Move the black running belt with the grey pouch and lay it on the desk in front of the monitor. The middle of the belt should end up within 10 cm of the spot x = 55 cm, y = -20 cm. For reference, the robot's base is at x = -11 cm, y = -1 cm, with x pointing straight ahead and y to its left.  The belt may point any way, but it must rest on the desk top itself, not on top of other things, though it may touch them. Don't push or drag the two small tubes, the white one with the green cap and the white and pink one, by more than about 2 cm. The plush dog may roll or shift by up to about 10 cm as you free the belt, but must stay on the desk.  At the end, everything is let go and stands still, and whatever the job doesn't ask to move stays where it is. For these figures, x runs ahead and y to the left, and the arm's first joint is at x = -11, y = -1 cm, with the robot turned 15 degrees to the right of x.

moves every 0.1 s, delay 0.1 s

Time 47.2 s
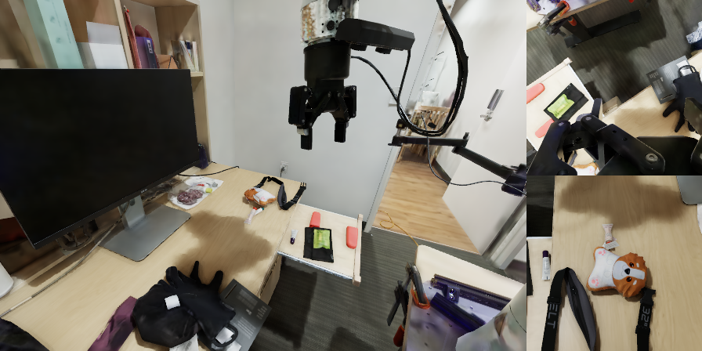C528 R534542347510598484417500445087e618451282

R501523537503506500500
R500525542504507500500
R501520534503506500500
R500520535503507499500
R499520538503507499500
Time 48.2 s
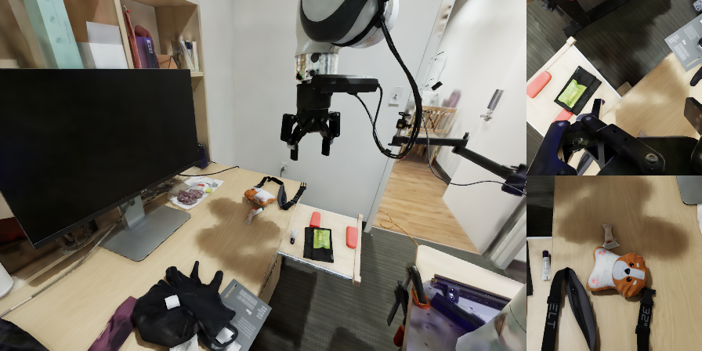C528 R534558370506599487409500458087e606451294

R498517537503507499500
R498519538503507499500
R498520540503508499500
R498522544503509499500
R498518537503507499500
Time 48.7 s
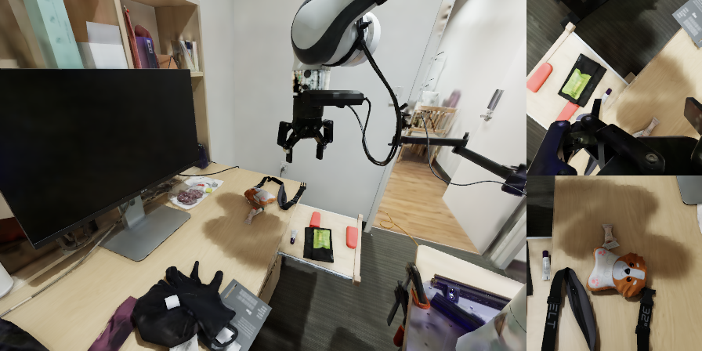C528 R534566383505599489406501466087e599453303

R497519538503508499500
R496520540503508500500
R496522544503509500500
R497518536502508500500
R496520537502508500500
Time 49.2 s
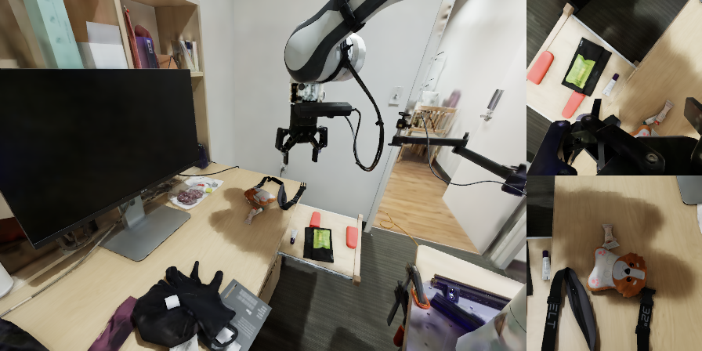C528 R535572395504600491404502473087e593456310

R495521539502509500500
R494523543502510501500
R494519535501508501500
R494521537501508501500
R494522539502509501500
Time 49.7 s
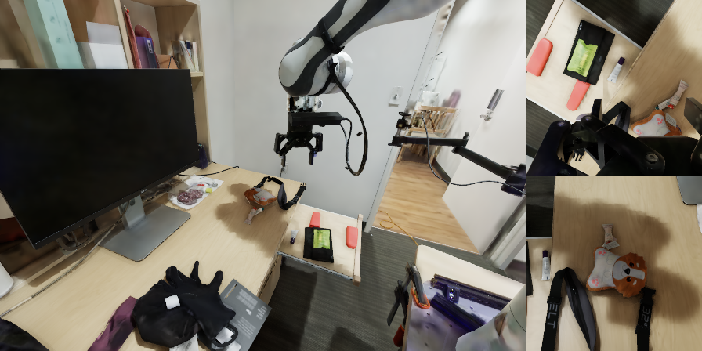C528 R535581408504600493402503482087e587461320

R493523543502510502500
R494519535501508502500
R495520537501508501500
R494521540502509501500
R493524544502510501500
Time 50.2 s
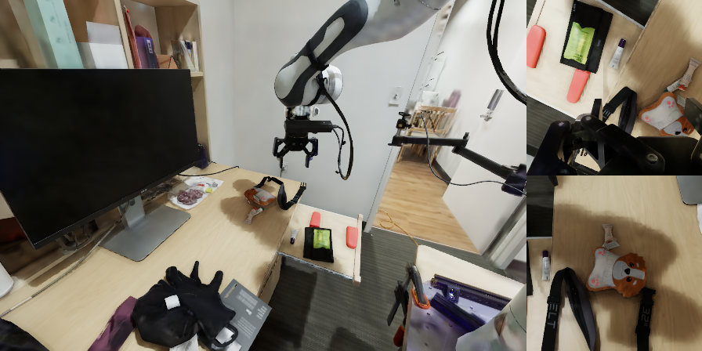C528 R535588419503600495401502489087e582467328

R494520536502508502500
R494522538502508502500
R495522540502509501500
R494524544502510501500
R495519536502508501500
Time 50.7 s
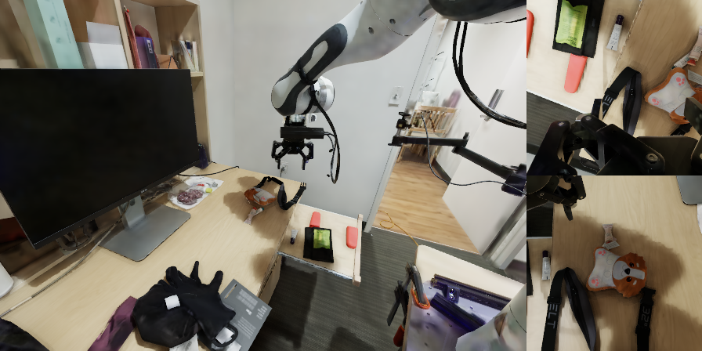C528 R534595432502600497400502498087e578475337

R494522537502508501500
R494524539502509502500
R494526541502509502500
R495522536502508501500
R496524530501506501500
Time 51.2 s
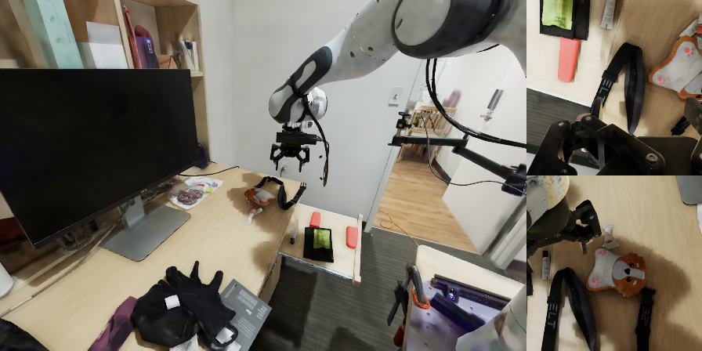C528 R534604444501600499400501507087e575485345

R495523523501504501500
R495521519500503501500
R495518516
R496515514
R496512512
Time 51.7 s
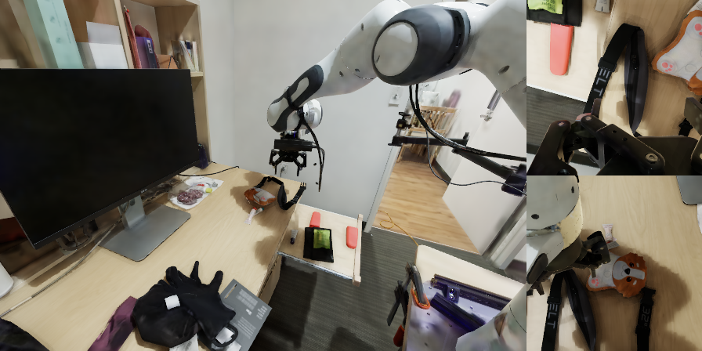C528 R534612451501600500400501509087e573494350

R497510510
R497509508
R497509507
R497509507
R497507505
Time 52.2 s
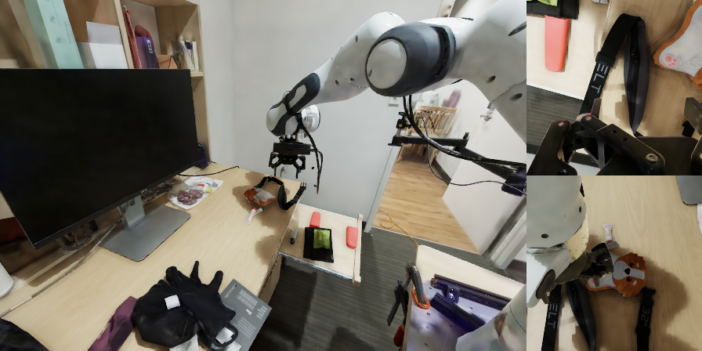C528 R533616453501600500400501509087e573499352

R497504504
R497502503
R497500502
R497499501
R498499500
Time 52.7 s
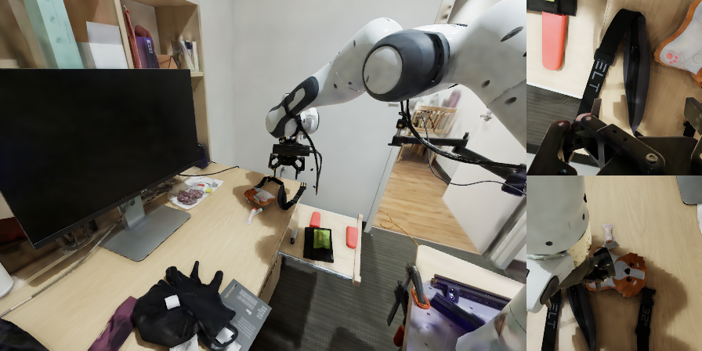C528 R533617454501600500400501510087e572501353

hold
hold
hold
hold
hold
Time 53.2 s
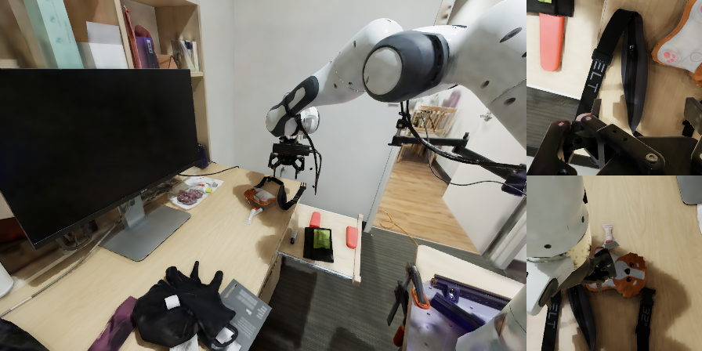C528 R533617455500600500401500511087e573501353

hold
hold
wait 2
R499515503500499500473
R498530505500498500473
R498536506501497500476
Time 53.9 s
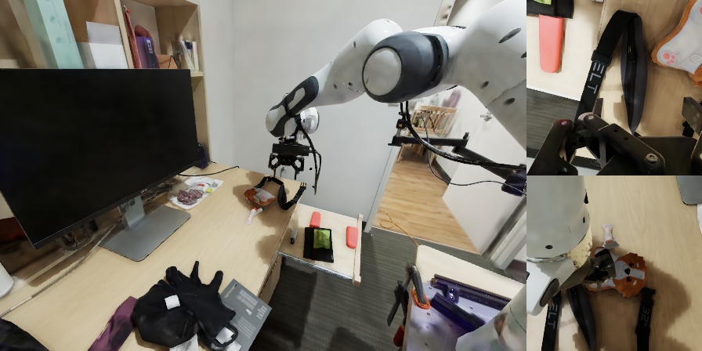C528 R533619454500600499401500511074e573503354

R498540508501497500486
R498537509502497500500
R497531510503497501500
R497521510503497501500
R497516509503497501500
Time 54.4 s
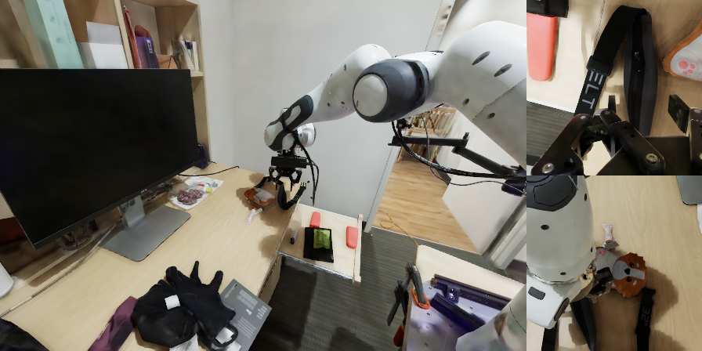C528 R533631454501600497401502510059e572511357

R497513509503497501500
R497512508503497502500
R497512507503497502500
R498512507502497501500
R498511506502497501500
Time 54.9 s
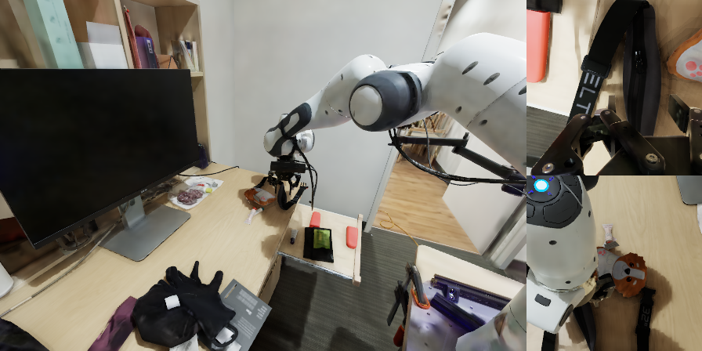C528 R532636455501600498401501510059e571515358

R498511506502497501500
R498509506502497501500
R498506506503498501500
R499503506503498501500
R499502505503498501500
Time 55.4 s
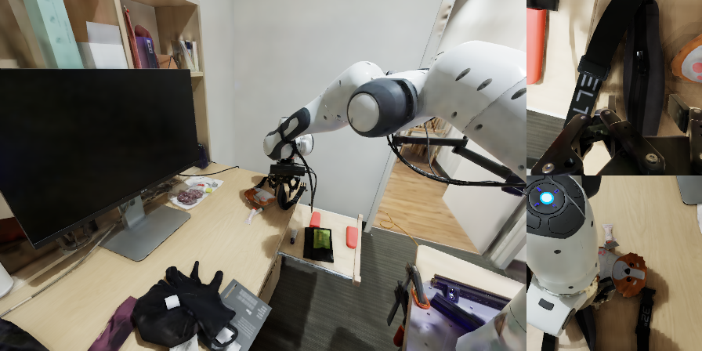C528 R532639455501600498401502510059e571518358

R499501505502498501500
R499501505502498501500
R499501504502498501500
R499501502
hold
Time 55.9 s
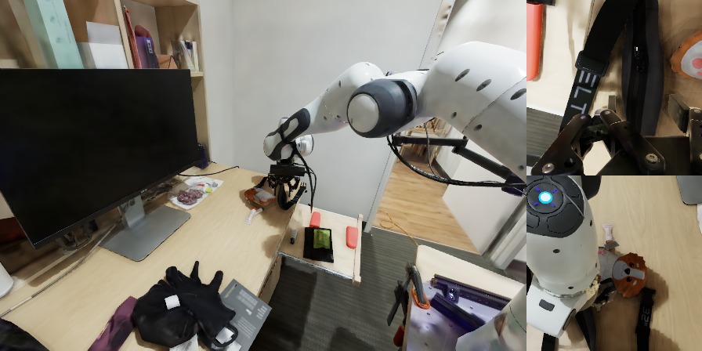C528 R532639457501600500400501509059e571518358

hold
hold
hold
hold
hold
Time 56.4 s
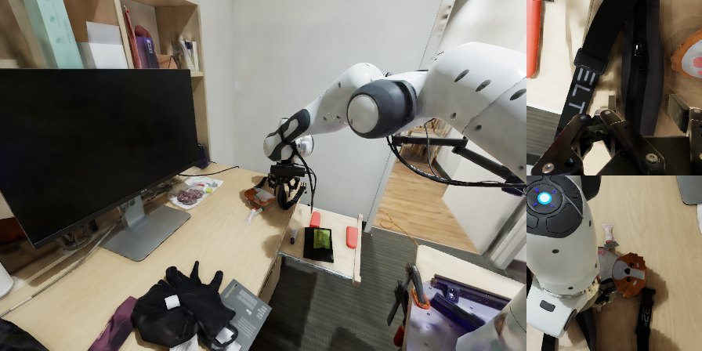C528 R532640457500600500400500508059e571518358

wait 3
R501499499500500500460
R501499499500500500460
R501499499500500500460
R500498499500500500460
R500498499500500500463
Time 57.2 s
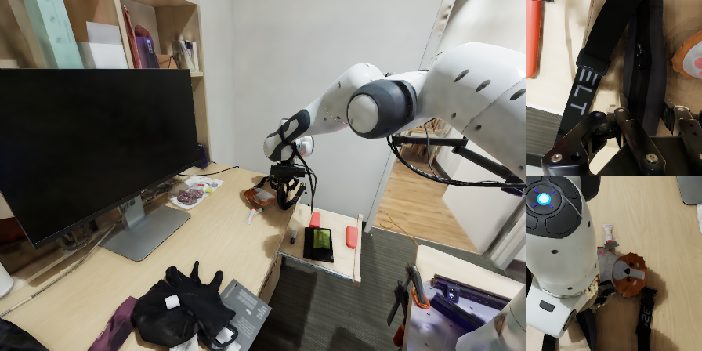C528 R532640457500600500400500508035e571518358

R500499499500500500466
R500499499500500500466
R500498499499500500466
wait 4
R503498506
R506498513
R508494520
R508491525
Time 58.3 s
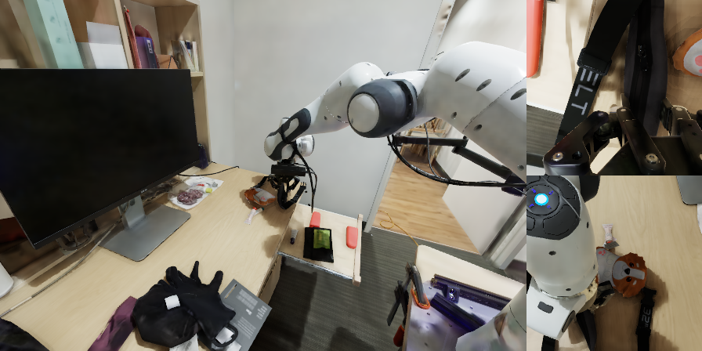C528 R533638458500600499400500508033e572518359

R505478522
R501467516
R499457510
R498448505
R500460503
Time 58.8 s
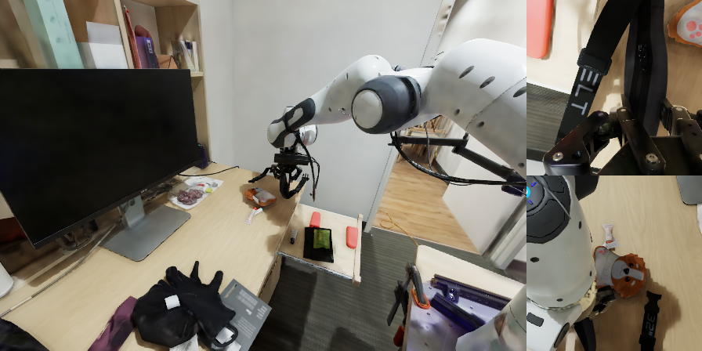C528 R534626463498600500400498508033e574516359

R503476500
R506493498
R507503498
R507506498
R505504500
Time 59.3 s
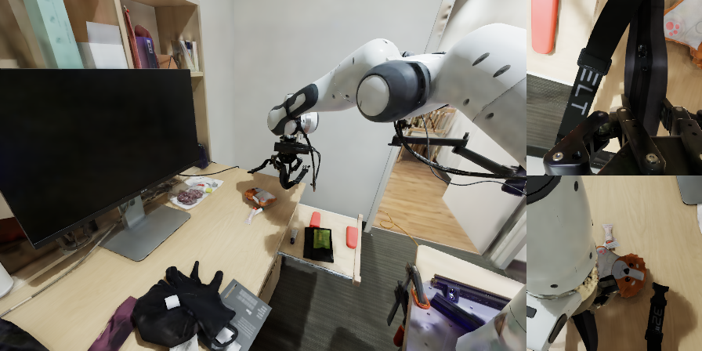C528 R534619463498600499400498509033e575511358

R504502502
R503501503
R502501502
R501501502
hold
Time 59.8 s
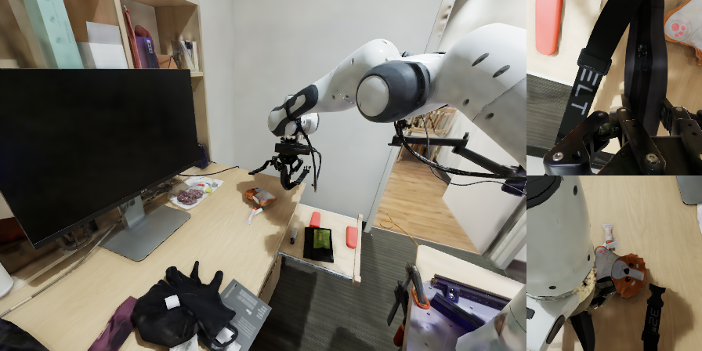C528 R535620463499600499400499508033e575511358

R500501502
R500501502
R500501502
R499501502
R499501502
R499500502
R499500502
hold
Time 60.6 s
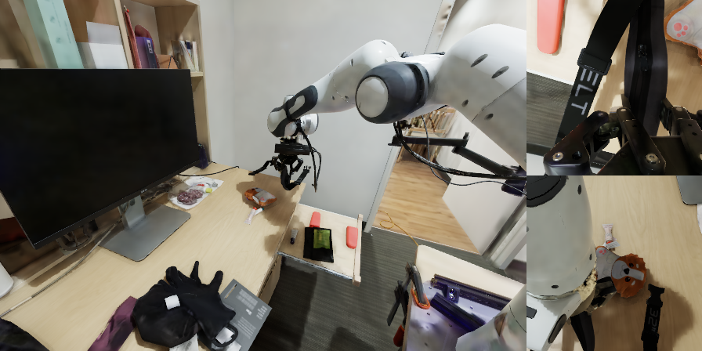C528 R535620463500600499400500508033e574511358

hold
hold
hold
hold
hold
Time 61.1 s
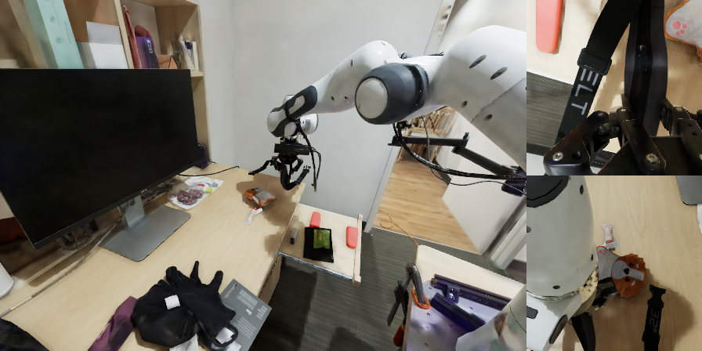C528 R535620463500600499400500508033e574511358

R493500487
R486500473
R486500472
R482498463501498500490
R481495458501497501490
R481493452501497501490
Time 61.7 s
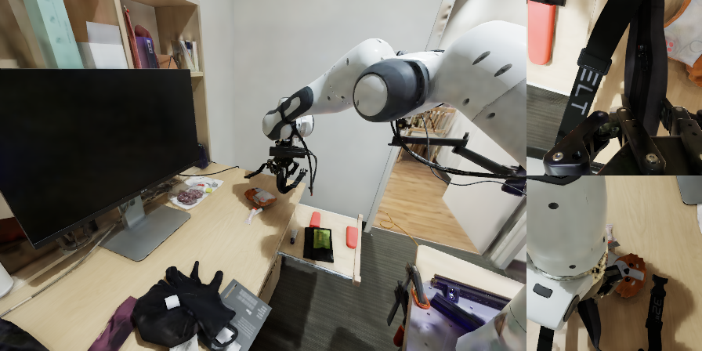C528 R528622456501600499400501507033e571509356

R488492460
R489491457501497501490
R488492455501497501490
R485493450501497501490
R489493458
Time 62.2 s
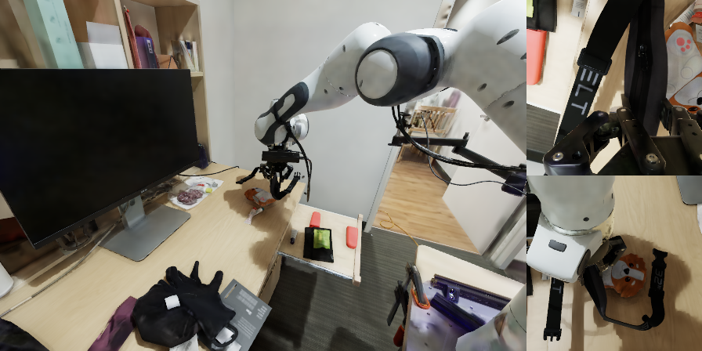C528 R522622446501600499400501504033e568502351

R487493457501497501490
R487492455501497501490
R484493451501497502490
R489493460501498502490
R488492458501498502490
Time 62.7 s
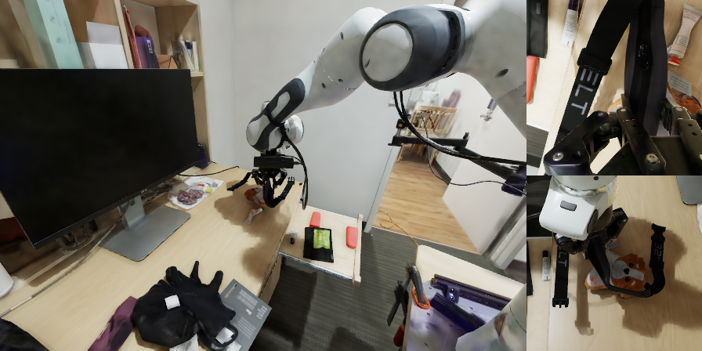C528 R514622433502600498400502500033e565495345

R488492456501497502490
R485492452502497502490
R489493460502497501490
R488492458502497501490
R487492457501497501490
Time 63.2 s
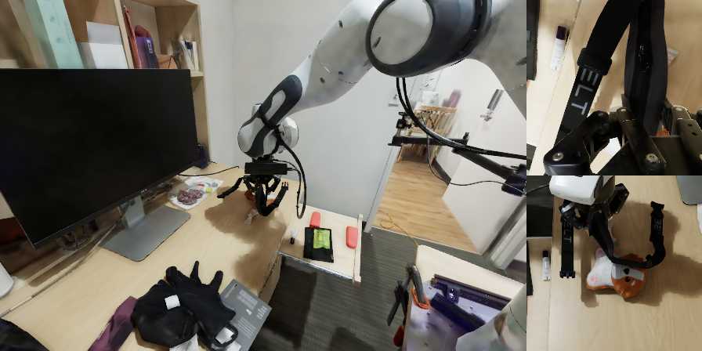C528 R507622420502600499400502497033e562491339

R485493453501497502490
R490493462501498502490
R490493460502498502490
R489492459502497502490
R486492453501497502490
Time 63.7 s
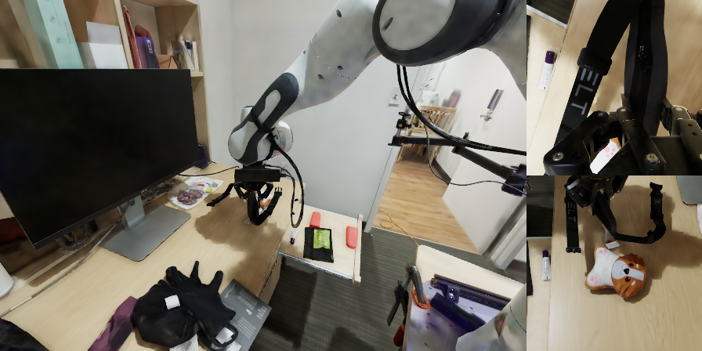C528 R500622408502600499400502494033e560487334

R490492462501497502490
R489493461501497502490
R488493459502497502490
R485494454502497502490
R490494463501498502490
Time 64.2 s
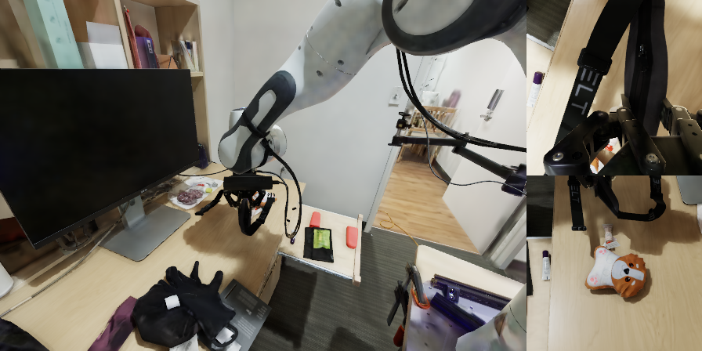C528 R493622396502600499401502490033e558485329

R492505466501498502490
R495516472501498502490
R497519477
R499525484
R500526490
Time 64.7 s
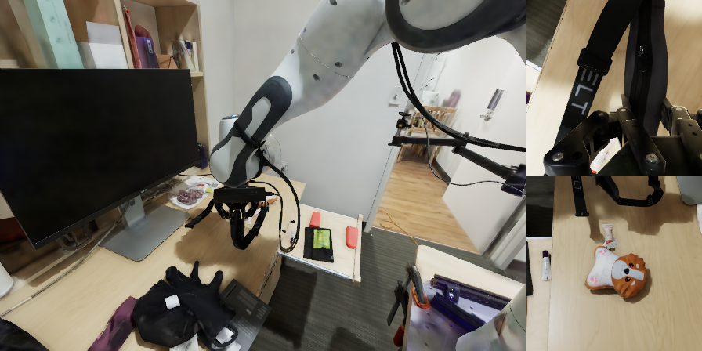C528 R489626385502600498401502487033e556485326

R500525494
R500522496
R498517497
R496511498501500503490
R495509498501500503490
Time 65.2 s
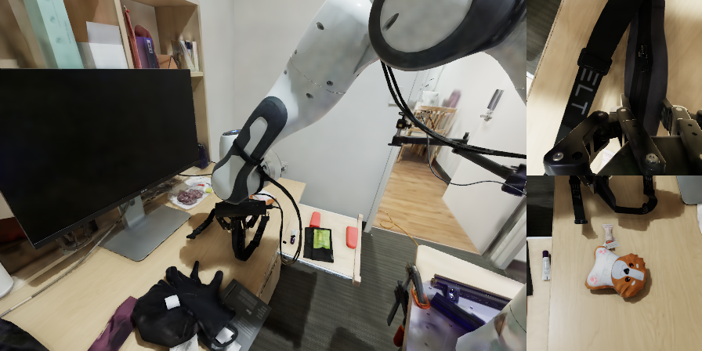C528 R490635384503600499401503487033e553490327

R495508498501500503490
R495509498
R495510498
R495510498
R495507498
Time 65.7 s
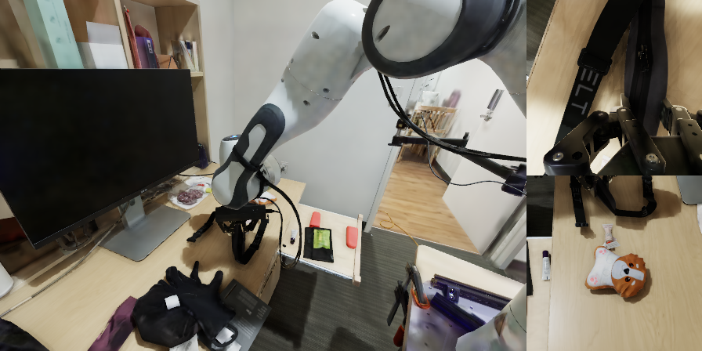C528 R490638384503600499401503487033e552492328

R495504498
R495501498
R496500498501500503490
R497499498
R500500498
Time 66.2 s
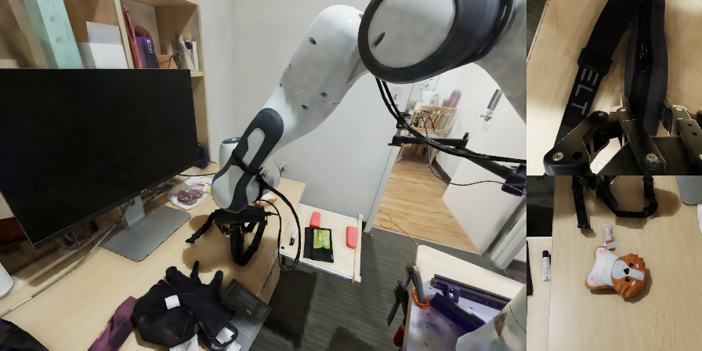C528 R488639384501600500401501486033e551493328

R502500498
R503500498
R503500498
R502499498
R501498498
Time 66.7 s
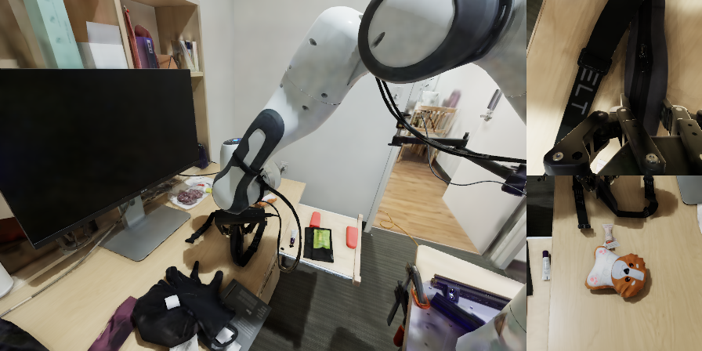C528 R488639384500600500401500487033e551493328

R501498499
R500497499
R500497499
R500497499499500500523
R500497499499500500523
R501498499499500500523
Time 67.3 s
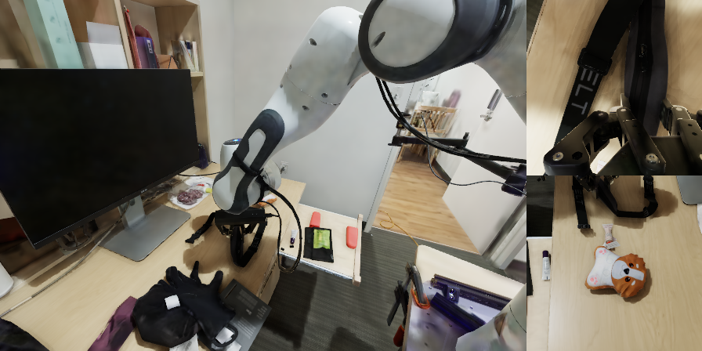C528 R488639384500600500401500487037e552493328

R501498499499500500516
R502500499499500499507
R502500499
R502501499
R502501499
hold
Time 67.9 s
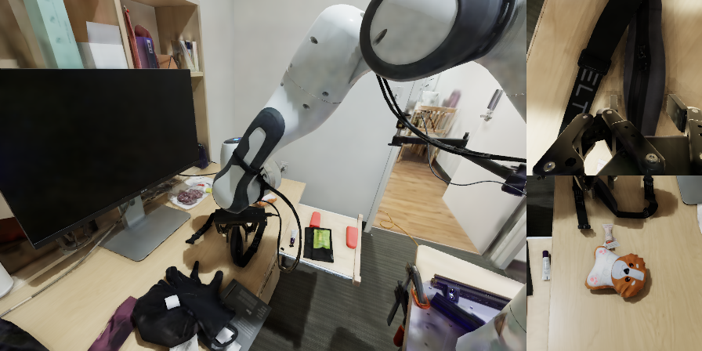C528 R489639383500600500401500487056e552492328

hold
hold
hold
R499487501
R499475501
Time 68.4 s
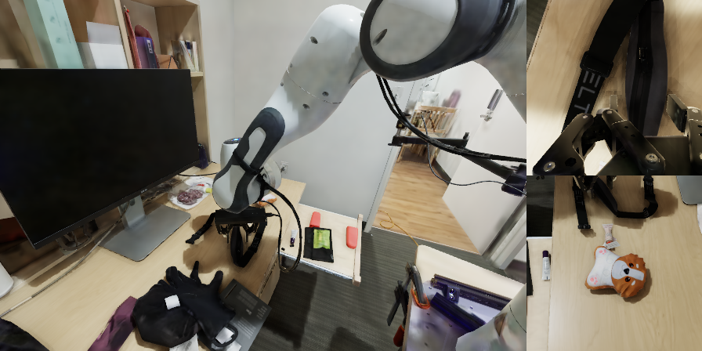C528 R489639383501600499401501487056e553491328

R499459501
R500448501
R503441500
R506438499
R508438499502499499531
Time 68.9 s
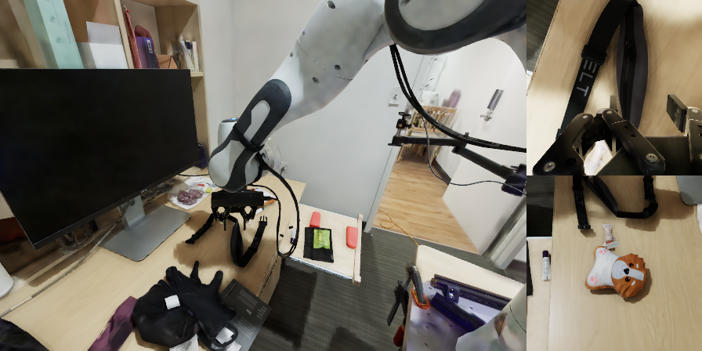C528 R487624384500600498401499488056e556484325

R508440499502499499531
R508459499502499499528
R508478499503499498518
R508494500503499498509
R506503501503499498500
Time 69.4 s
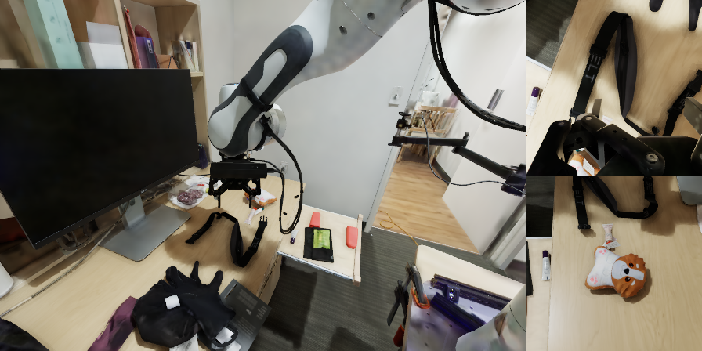C528 R487605383498600497401498488087e563474321

R505505503503499498500
R503504504503499498500
R501503505503499499500
R499502504
R498502503
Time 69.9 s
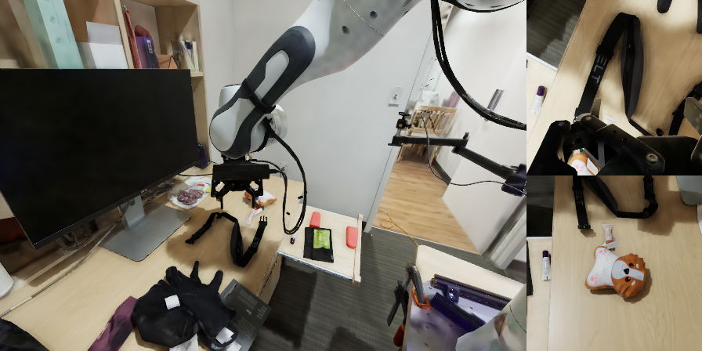C528 R489606383501600498401500486087e564474320

R497502503
R498502502
R498502502
R499502501
hold
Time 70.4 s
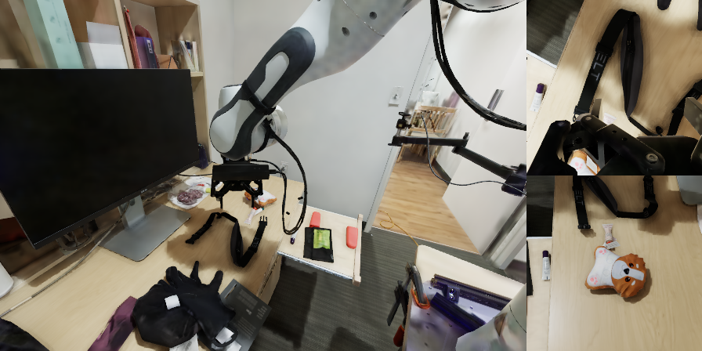C528 R489606383500600500401500487087e563474320

hold
hold
hold
hold
hold
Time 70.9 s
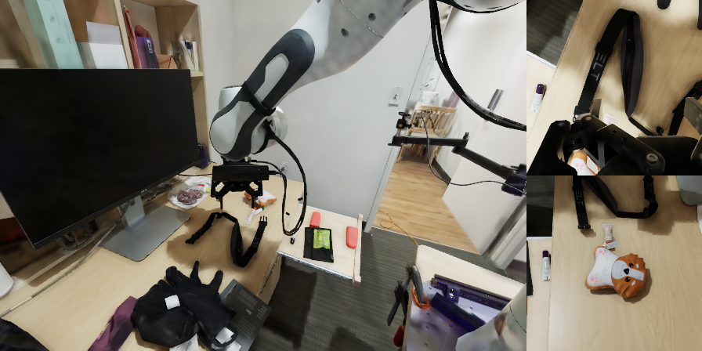C528 R489607383500600500401500487087e563474320

hold
hold
hold
hold
hold
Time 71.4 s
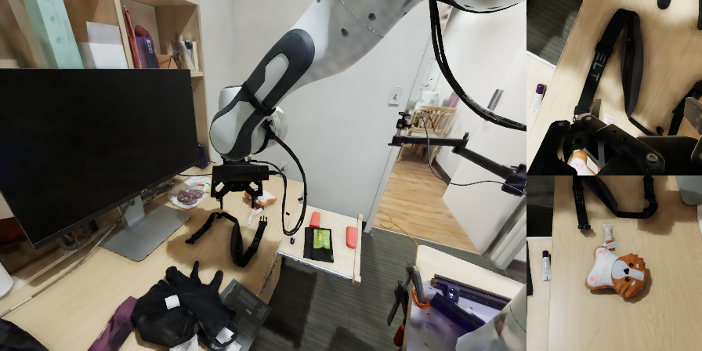C528 R489607383500600500401500487087e563474320

hold
hold
hold
hold
hold
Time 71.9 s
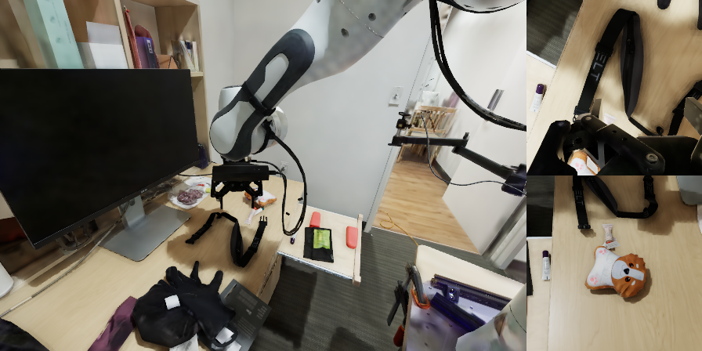C528 R489607383500600500401500487087e563474320

done
